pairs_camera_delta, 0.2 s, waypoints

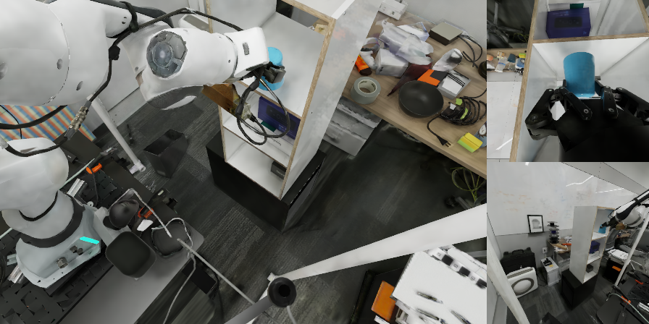R 64 -237 748, 53 -22 82, -74 -60 32, 65. Camera 877, 0 -45 -89

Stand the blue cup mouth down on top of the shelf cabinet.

position x=-45 y=+32 z=-56 rotation rx=-1.5 ry=-1.7 rz=+1.6 grip=-40
